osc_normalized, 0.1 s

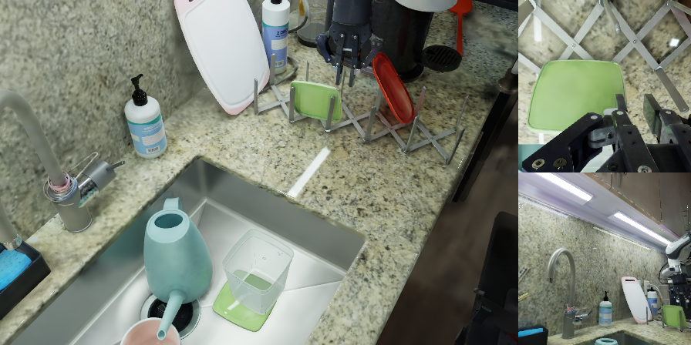R 559 -378 280, -14 30 -94, -99 -9 12, 23. Camera 359 401 871, 30 -59 -74, -89 -45 0

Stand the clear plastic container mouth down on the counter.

[0.017, 0.075, 0.019, 0.011, -0.013, -0.020, 0.49]
